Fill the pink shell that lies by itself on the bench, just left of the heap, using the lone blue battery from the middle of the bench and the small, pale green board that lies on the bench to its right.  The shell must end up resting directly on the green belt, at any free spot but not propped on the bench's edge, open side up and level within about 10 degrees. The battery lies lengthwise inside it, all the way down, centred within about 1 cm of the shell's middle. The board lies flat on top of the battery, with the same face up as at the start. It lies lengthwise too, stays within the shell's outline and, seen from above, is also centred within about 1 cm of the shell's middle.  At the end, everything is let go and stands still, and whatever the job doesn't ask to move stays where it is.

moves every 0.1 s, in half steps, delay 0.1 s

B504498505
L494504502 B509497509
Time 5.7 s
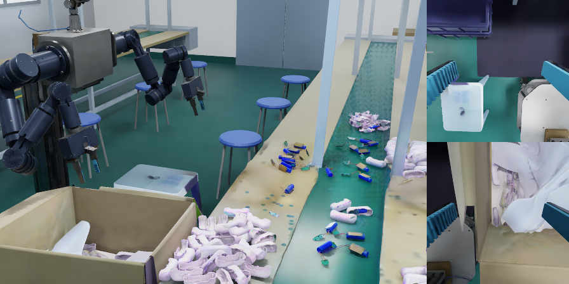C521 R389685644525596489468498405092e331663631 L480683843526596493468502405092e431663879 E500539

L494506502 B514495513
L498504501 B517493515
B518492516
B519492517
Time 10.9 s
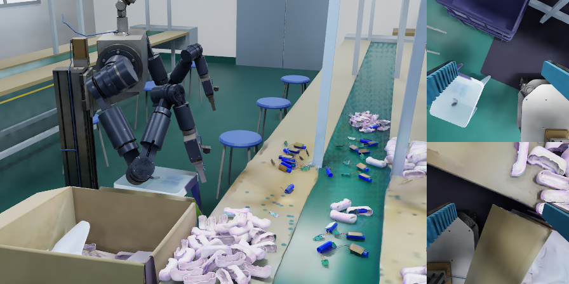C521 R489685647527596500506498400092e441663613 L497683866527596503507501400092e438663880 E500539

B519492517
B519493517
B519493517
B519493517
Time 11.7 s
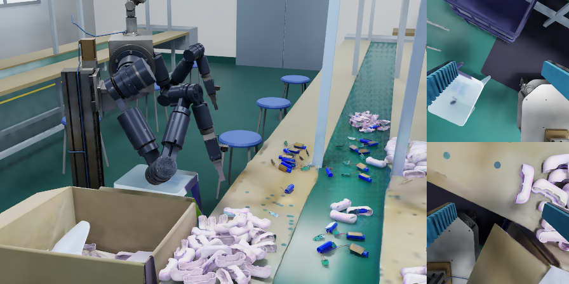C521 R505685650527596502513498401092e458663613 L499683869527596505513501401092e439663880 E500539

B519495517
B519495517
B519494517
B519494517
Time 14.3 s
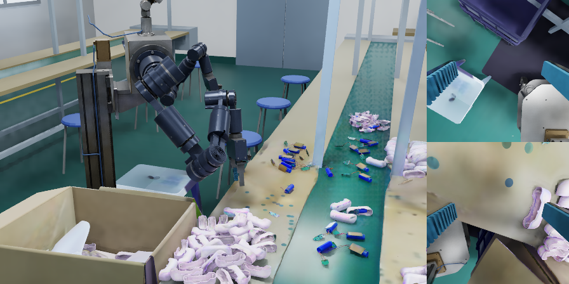C521 R522699662508597478518477404092e498657622 L501683876526596508523501403092e441663881 E500539

R485528449454516504500e540470522
R491518442455516498500e536472521
R497508442460516495500e531476518
R500502447464516494500e525478516
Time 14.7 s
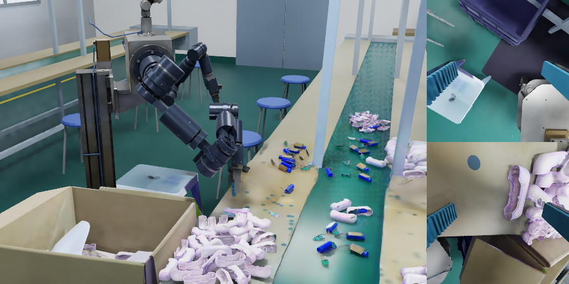C521 R518705650499582443506443418092e508650627 L501683876526596508523501403092e441663881 E500539

R503498460473512494500e520484513
R503498478484506496500e510492509
R500498492e503498503
hold
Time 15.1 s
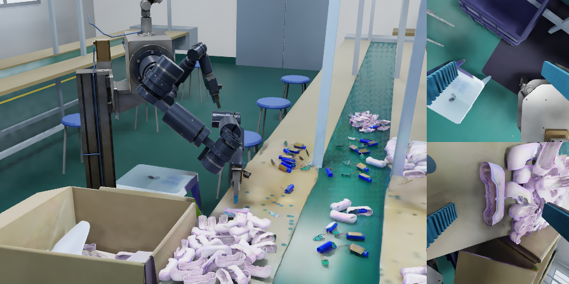C521 R518705643497572430498430428092e511647630 L501683876526596508523501403092e441663881 E500539

hold
hold
hold
R500502500500500500460
R500502500500500500460
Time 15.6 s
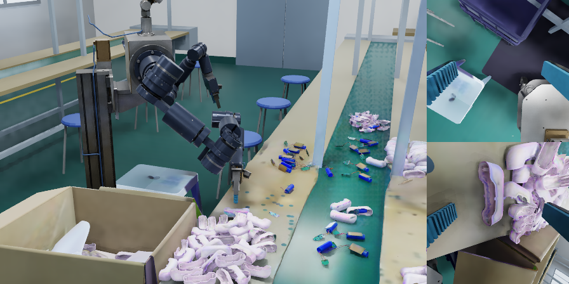C521 R518705643497571430498430429083e512647630 L501683876526596508523501403092e441663881 E500539

R501506496500500500460e517476496
R500510490500500500470e521470490
R503510486500500500484
R502512484500500500495
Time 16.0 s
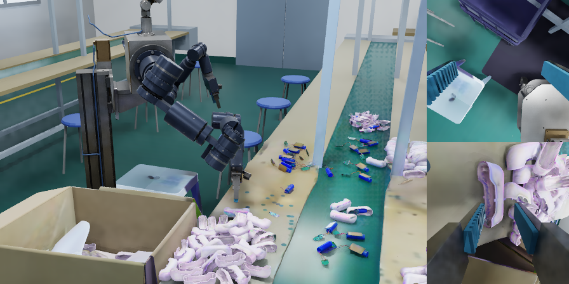C521 R518707641497571430498430429029e514643628 L501683876526596508523501403092e441663881 E500539

R502514484
R501514486e509484490
R499514485e511482490
R502514482
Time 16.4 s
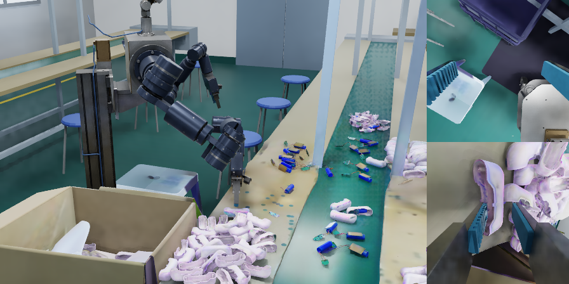C521 R519709638497571430498430429027e514642626 L501683876526596508523501403092e441663881 E500539

R500518482
R500520482
R499512487
R498508489
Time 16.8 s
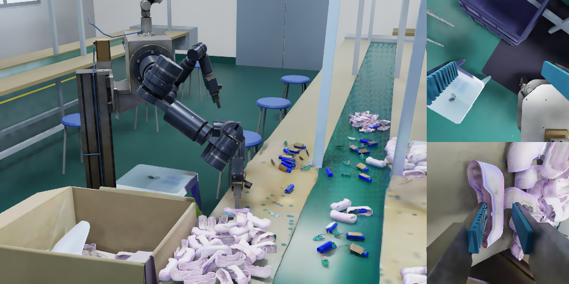C521 R519712635497571430497430429026e514641623 L501683876526596508523501403092e441663881 E500539

R500510490
R499506494500500500486
R499500498500500500486
R500498500500500500483
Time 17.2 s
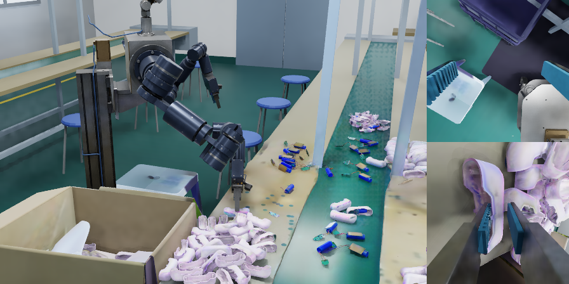C521 R519713633497571430497430429015e513641622 L501683876526596508523501403092e441663881 E500539

R500498500500500500486
R500498500
Re508492502
R501488504e509488504
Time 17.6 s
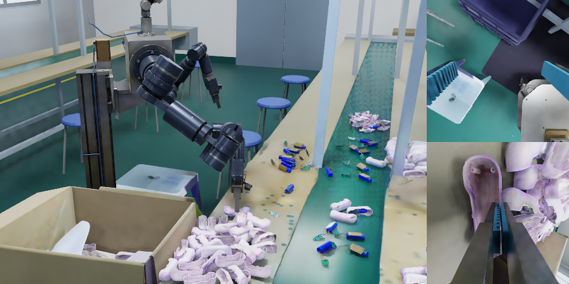C521 R519713633497571430497430429002e513640622 L501683876526596508523501403092e441663881 E500539

R500476508
R501480506
R503480507
R502476509
